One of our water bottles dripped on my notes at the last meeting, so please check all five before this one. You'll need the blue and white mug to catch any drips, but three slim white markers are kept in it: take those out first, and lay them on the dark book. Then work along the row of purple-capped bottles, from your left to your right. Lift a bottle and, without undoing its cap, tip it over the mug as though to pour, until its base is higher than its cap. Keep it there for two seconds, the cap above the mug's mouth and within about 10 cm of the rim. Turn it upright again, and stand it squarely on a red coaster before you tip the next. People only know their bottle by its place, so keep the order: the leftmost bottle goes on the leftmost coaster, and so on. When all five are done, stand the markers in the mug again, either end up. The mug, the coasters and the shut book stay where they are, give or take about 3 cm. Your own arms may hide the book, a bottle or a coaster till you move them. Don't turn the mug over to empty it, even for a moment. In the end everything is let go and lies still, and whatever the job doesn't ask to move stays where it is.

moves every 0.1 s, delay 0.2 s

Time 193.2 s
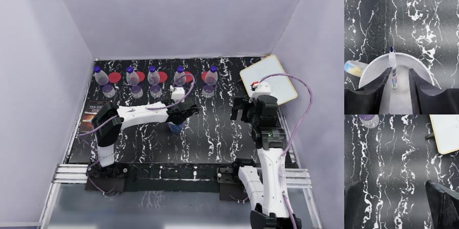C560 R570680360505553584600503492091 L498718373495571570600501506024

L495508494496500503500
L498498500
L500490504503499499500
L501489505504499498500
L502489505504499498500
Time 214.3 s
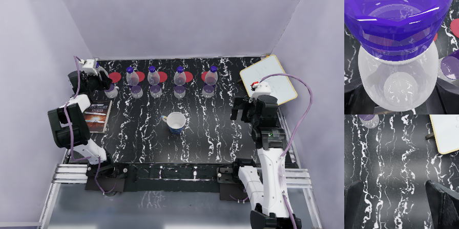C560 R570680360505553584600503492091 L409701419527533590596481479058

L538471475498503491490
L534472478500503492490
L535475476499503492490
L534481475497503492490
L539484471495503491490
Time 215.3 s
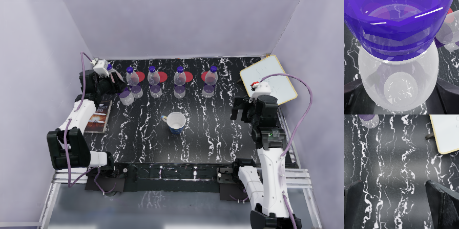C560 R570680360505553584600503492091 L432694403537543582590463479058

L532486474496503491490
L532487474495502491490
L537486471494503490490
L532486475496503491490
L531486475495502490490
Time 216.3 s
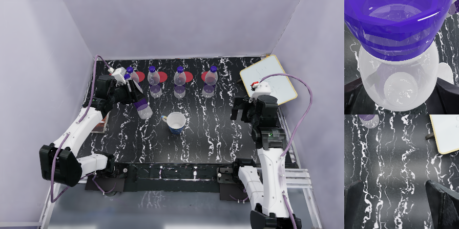C560 R570680360505553584600503492091 L458692382551554567582446481058

L537479475494502488490
L533476479496502488490
L532475480496501487490
L533473480495500486490
L540472477494501485490
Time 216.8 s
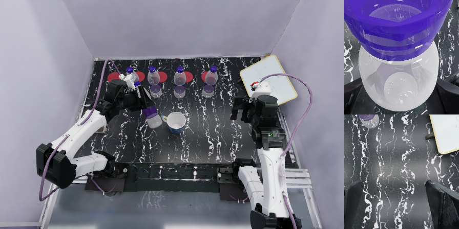C560 R570680360505553584600503492091 L468694373556560558579440486058

L535471481495501486490
L535472482494500485490
L536474482492500485490
L542477478490501484490
L536478483492501485490
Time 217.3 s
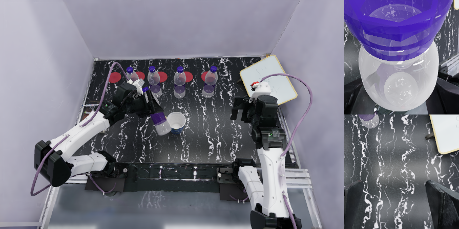C560 R570680360505553584600503492091 L480693363562561549573432492058

L536478484491500484490
L538476485490499483490
L543476482489500482490
L548476479487501479490
L548475480486500477490
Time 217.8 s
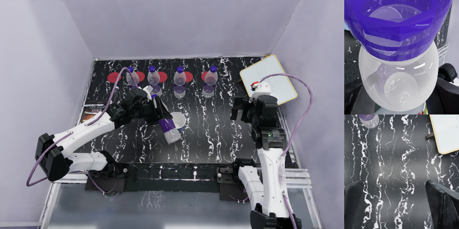C560 R570680360505553584600503492091 L491695354567565537569427503058

L542473485488500478490
L540475484486501478490
L535478484486501479490
L533480484486502479490
L527481485489503482490
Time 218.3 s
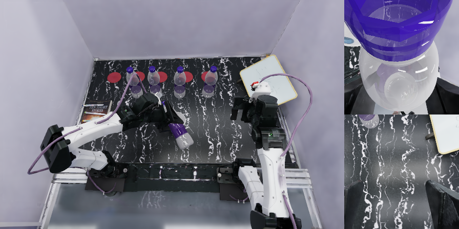C560 R570680360505553584600503492091 L503695348574562528559421518058

L524481487488503482490
L522480488489503482490
L521480487489503482490
L520481486489503483490
L518480487490504484490
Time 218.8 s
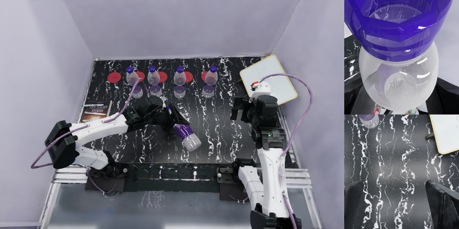C560 R570680360505553584600503492091 L508696346579558522551419530058

L518479488486503481490
L517479489482503479490
L514479490482502479490
L510476493484503480490
L508473494490503483490
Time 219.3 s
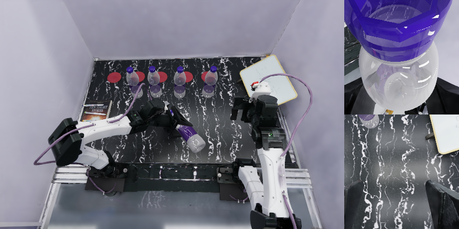C560 R570680360505553584600503492091 L512697343583554514543422545058

L507471496494503485490
L507473496498504487490
L505476495499504488490
L505478495500504489490
L504479495500504490490
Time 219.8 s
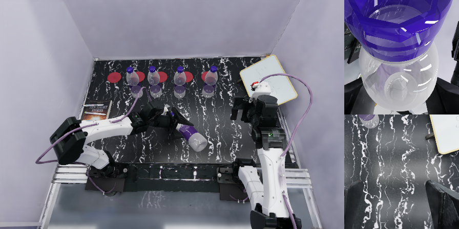C560 R570680360505553584600503492091 L513696343586549511538423552058

L504480496500504491490
L503483497501503492490
L502487498501502494490
L501491499501501496490
L500495499
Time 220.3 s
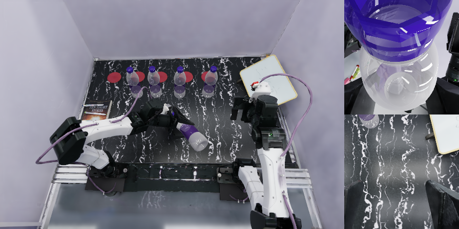C560 R570680360505553584600503492091 L514692342590543507533421552058

L499497500
hold
hold
hold
L499502501
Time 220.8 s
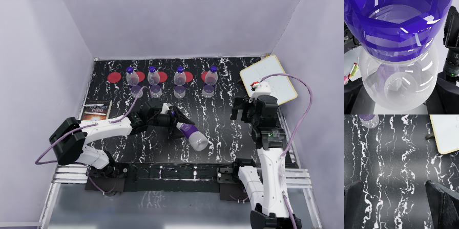C560 R570680360505553584600503492091 L514690342591540507532420551058

L499503501
L499503501
L500502501
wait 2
L500501500503500503490
L501501500506500505490
L499501501513501509490
L498498504519501511490
L494493508524502513490
L490489512526503514490
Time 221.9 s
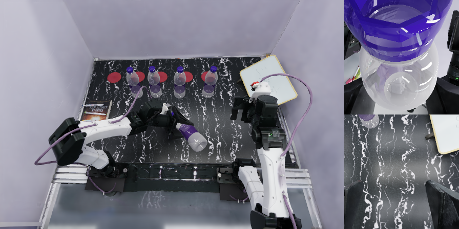C560 R570680360505553584600503492091 L513693342588547510537420547058

L481490519527502515490
L473494523527502517490
L465498527525501518490
L460499530524500519490
L468498524519500516490
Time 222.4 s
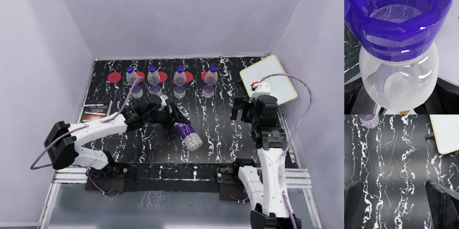C560 R570680360505553584600503492091 L506691347580555522551417522058

L467497522518501515490
L466496522517501514490
L463496524517501514490
L460494527517500513490
L461493527516500513490
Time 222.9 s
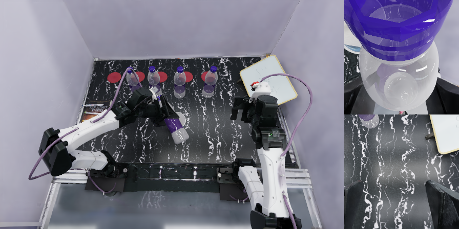C560 R570680360505553584600503492091 L493692356570562536564423508058

L460493526516501513490
L471494519512502511490
L471495519512502511490
L470494519511502511490
L464494523512501511490
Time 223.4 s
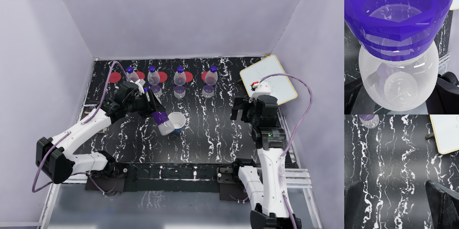C560 R570680360505553584600503492091 L479692366561563548572431499058

L471493519510501509490
L472492518510502509490
L472492519510503509490
L467493522511503510490
L473492519509502508490
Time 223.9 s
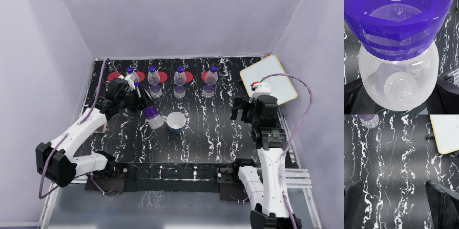C560 R570680360505553584600503492091 L466693373553563556579439494058

L475492519510503508490
L475491521510504508490
L470491526511503508490
L475491524510503507490
L478491527510503507490
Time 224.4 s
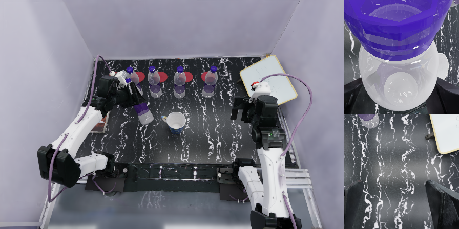C560 R570680360505553584600503492091 L453694381545563564585447492058

L478492530510504507490
L473492535511503508490
L477491531511503507490
L478490532511503507490
L479489534512504507490
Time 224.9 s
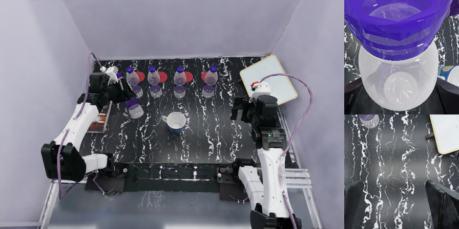C560 R570680360505553584600503492091 L440695390537561570589455492058

L474490539512503508490
L478490534511502507490
L478490535511502507490
L479489537512502507490
L474489544513502508490
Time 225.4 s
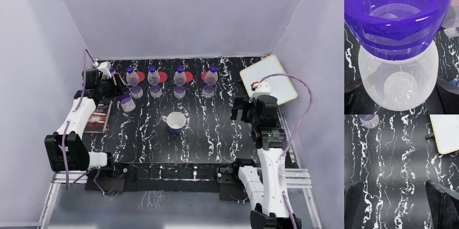C560 R570680360505553584600503492091 L431696398531558576592462491058

L478489537512502507490
L478489539512501508490
L479488541513502508490
L476488548513501509490
L481489541512501507490
